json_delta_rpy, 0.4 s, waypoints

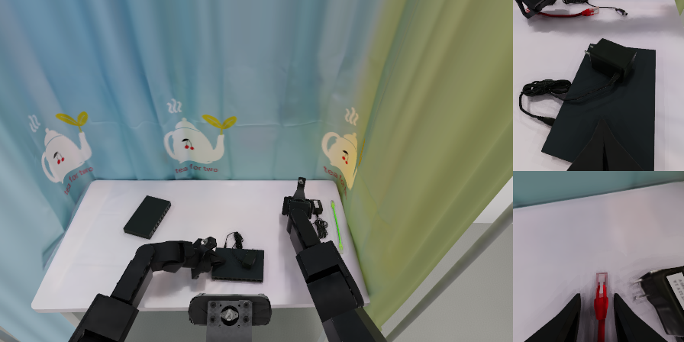R 683 -198 13, 70 -14 -70, -19 -98 0, 31. L 439 62 36, 22 -82 -54, -97 -21 -8, 0. Camera -51 -20 901, 72 -2 -70, 0 -100 3

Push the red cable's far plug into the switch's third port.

{"right": {"position": {"x": -0.9, "y": -1.9, "z": -2.2}, "rotation": {"roll": -0.5, "pitch": 0.1, "yaw": -0.1}, "grip": 0.00}, "left": {"position": {"x": -14.5, "y": 8.1, "z": -24.9}, "rotation": {"roll": 2.3, "pitch": 3.0, "yaw": -0.2}}}
